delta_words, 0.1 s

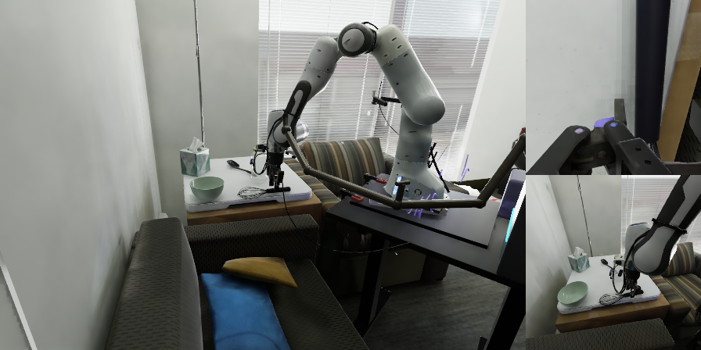R 58 542 1245, -3 100 -3, 38 -2 -92, 51. Camera 584, 0 36 93, 100 -1 0

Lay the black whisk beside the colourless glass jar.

R left 9 down 19 away 2 tipleft 1 open 1
